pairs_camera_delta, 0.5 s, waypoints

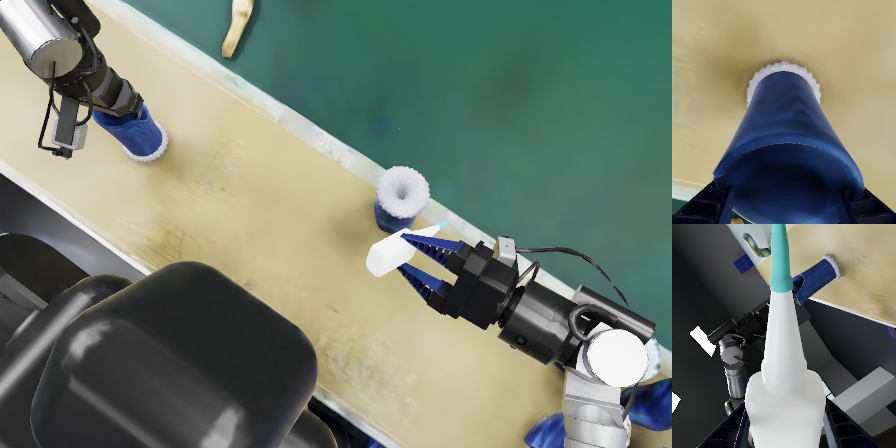R 94 36 770, -80 -50 32, -18 71 68, 48. L -374 -193 964, 0 24 97, -95 -30 7, 60. Camera 1029, -1 -24 -97

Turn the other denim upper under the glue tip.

R: grip=-44 | L: position x=+20 y=-11 z=-50 rotation rx=+0.0 ry=+8.3 rz=+21.1 grip=-41
